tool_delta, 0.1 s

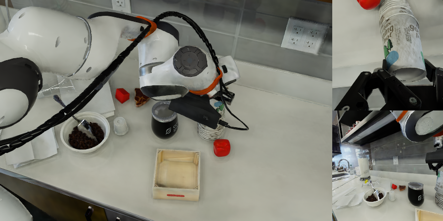R 142 820 725, 28 84 47, -86 0 51, 64. Camera 999, 0 78 63, 100 0 0

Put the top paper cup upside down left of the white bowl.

R480499470500500500499
